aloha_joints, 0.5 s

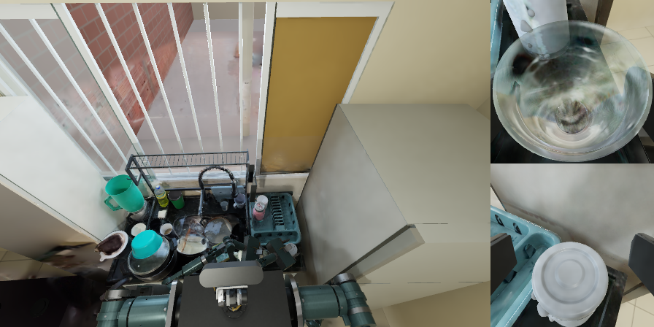R joints -102 94 40 -106 107 -112 -91, 296 -320 350, 40 -75 -52, -88 -47 0, 80. L joints -97 -103 153 -82 -36 58 47, 282 -167 251, -16 -76 -63, -98 21 0, 70. Camera -73 -21 1544, 65 -4 -76, -6 -100 1
[-1.700, -1.797, 2.663, -1.427, -0.625, 1.014, 0.824, 0.87, -1.774, 1.646, 0.694, -1.852, 1.872, -1.958, -1.583, 1.00]

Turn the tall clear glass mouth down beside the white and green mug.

[-1.689, -1.782, 2.676, -1.516, -0.597, 1.060, 0.765, 0.37, -1.776, 1.645, 0.697, -1.853, 1.880, -1.955, -1.585, 1.00]
